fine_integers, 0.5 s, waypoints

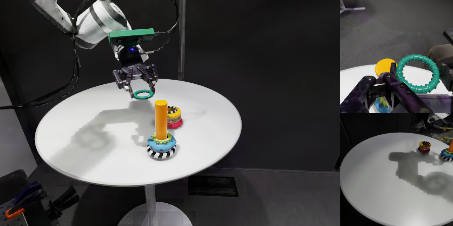R 539 6 223, -29 -80 -52, -94 35 -2, 65. Camera 186 -479 482, 61 63 -49, 72 -70 -1
53894,570,22314,12537,-18250,7252,6510

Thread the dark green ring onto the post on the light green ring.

57625,-3406,21767,12973,-17998,7095,4567
